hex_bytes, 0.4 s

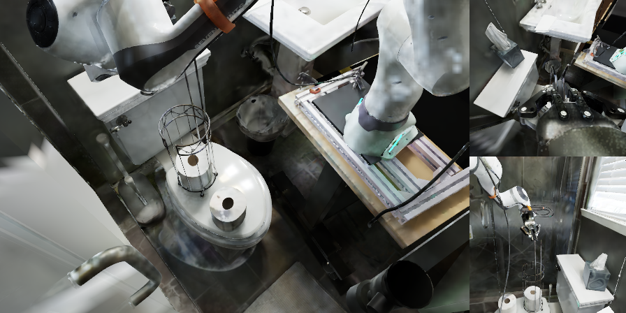R -148 493 567, 31 74 60, 88 2 -48, 26. Camera 1161, 0 85 53, 100 0 0

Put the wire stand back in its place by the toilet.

A4386A8157B77B5838FFE
